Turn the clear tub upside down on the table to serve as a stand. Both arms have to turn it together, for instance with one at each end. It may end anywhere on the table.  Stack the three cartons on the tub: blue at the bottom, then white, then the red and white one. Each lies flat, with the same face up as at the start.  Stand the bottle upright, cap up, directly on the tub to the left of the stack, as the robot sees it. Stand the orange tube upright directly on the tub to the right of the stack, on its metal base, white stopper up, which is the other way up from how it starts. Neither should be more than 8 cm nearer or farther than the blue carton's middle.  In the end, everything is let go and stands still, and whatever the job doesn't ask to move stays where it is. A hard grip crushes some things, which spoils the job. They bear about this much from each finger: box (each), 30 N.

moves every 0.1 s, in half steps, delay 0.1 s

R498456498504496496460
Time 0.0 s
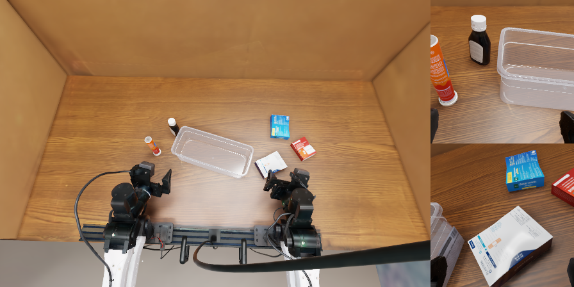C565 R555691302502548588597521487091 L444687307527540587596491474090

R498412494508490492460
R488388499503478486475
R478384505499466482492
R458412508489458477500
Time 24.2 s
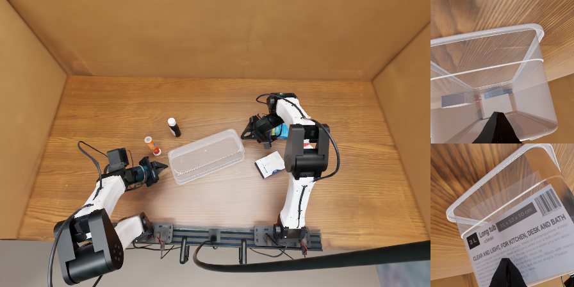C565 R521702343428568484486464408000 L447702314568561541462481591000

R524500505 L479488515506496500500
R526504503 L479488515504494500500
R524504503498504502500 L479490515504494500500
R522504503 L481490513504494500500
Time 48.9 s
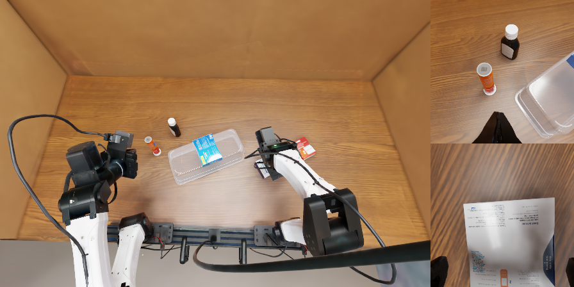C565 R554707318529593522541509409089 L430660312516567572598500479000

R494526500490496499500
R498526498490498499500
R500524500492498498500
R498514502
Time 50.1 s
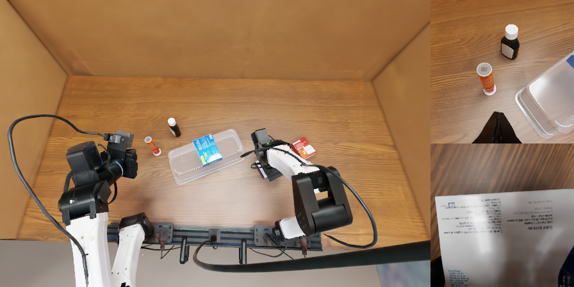C565 R553716318530594515542501409089 L430660312516567572598500479000

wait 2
R500500500498498500495
R500500500498498500495
R500500500498498500494
R500500500498500500494
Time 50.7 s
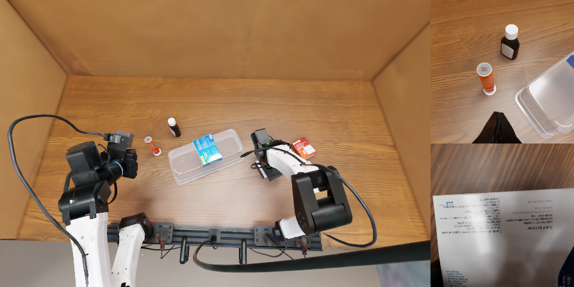C565 R553716318530594515542501409083 L430660312516567572598500479000

R500498500498500500494
R500498502500500500494
R498496504500500500494
R500496502500500500494
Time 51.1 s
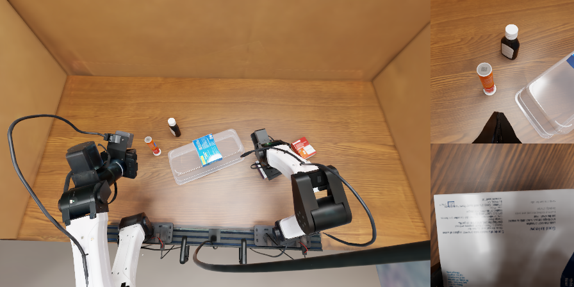C565 R553717318531594514543500410075 L430660312516567572598500479000

R498496504502500500494
R498496504502500500494
R498496504500500500494
R500496504500500500494
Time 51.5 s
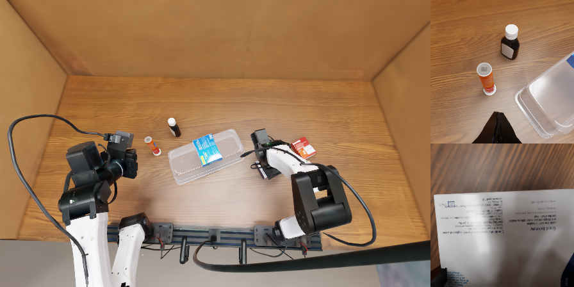C565 R553717318531594514543500410070 L430660312516567572598500479000

R498496506502500502495
R498498504502500502495
R495454520510500503507
R492410535516500505500
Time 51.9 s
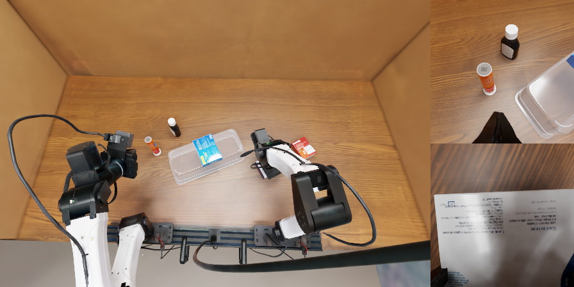C565 R553716318531594513543499410069 L430660312516567572598500479000

R484380535518484507500
R478374527518466507500
R469388510510452505500
R458398502504446504500
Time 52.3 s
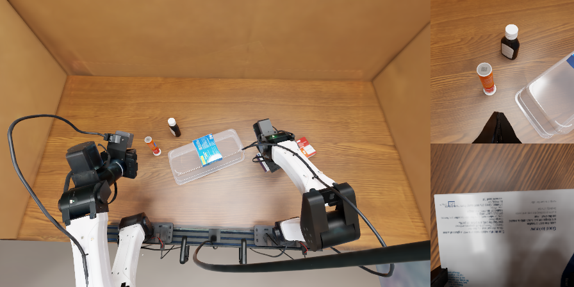C565 R551697322528593523553505415069 L430660312516567572598500479000

R444406503504442506500
R434412504504442506500
R426434504498442506500
R424454504492444504500
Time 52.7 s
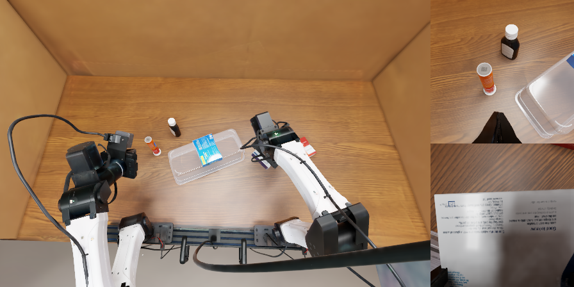C565 R542684322520594529575505434069 L430660312516567572598500479000

R422460504494448502500
R422462504496452502500
R420462505498454504500
R420460505500454504500
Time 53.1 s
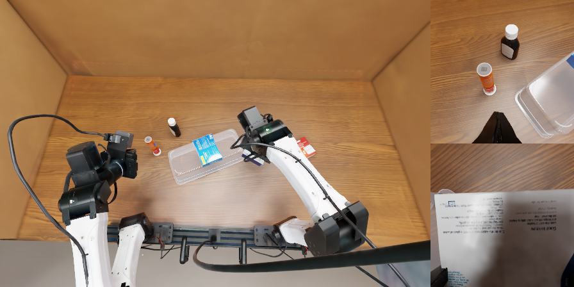C565 R530676323512594531589503455069 L430660312516567572598500479000

R418466503498454504500
R416468503498454502500
R414472503498454502500
R414476503498454504500
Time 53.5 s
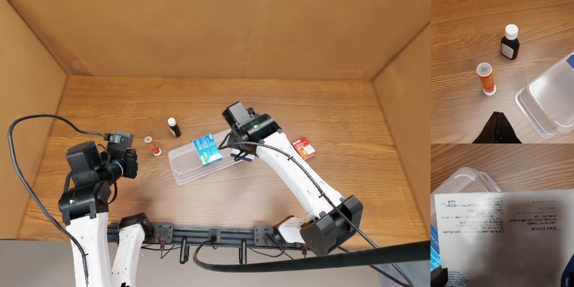C565 R517671325504594533598503478069 L430660312516567572598500479000

R414480503498454504500
R412484503498454504500
R410486505500454504500
R408488509502456506500
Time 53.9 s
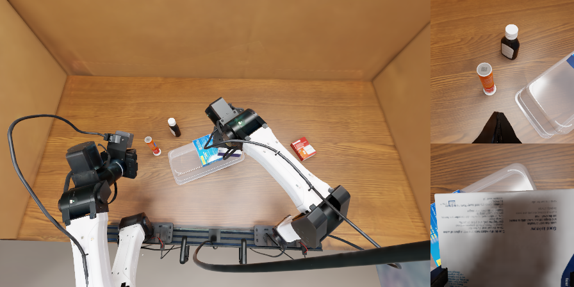C565 R505668326497594534600504498069 L430660312516567572598500479000

R430492506502466506500
R428498504502464506500
R420502505500460506500
R424528498496456502500
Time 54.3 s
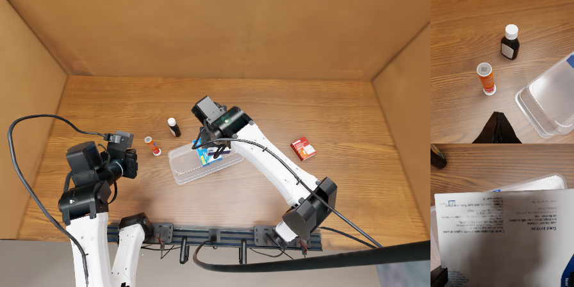C565 R493667328489593534598504520069 L430660312516567572598500479000

R441550491492460498500
R459560484490464495500
R473552483490474497500
R483554483490478497500
